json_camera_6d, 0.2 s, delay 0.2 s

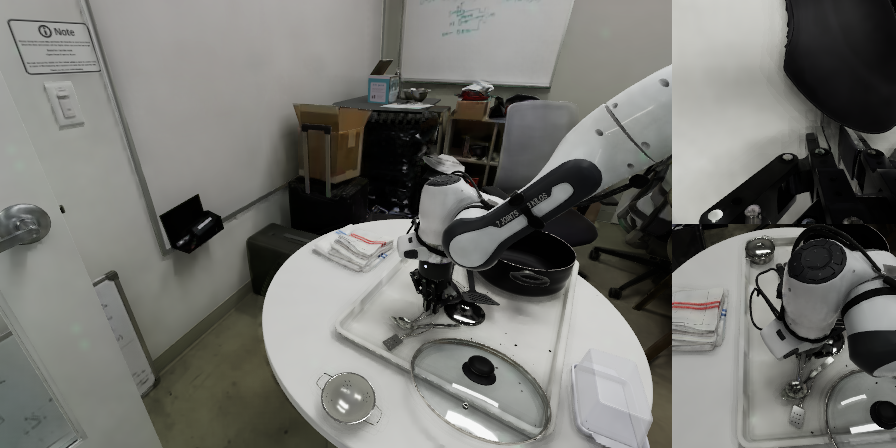R 236 210 843, 6 87 48, 61 35 -71, 15. Camera 598, -1 -88 -47
{"arm": {"position": [0.236, 0.210, 0.843], "rotation": [0.789, -0.338, 0.513, 0.611, 0.352, -0.709], "gripper": 0.015}}

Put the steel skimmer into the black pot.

{"arm": {"position": [0.236, 0.206, 0.841], "rotation": [0.790, -0.271, 0.549, 0.613, 0.359, -0.704], "gripper": 0.000}}
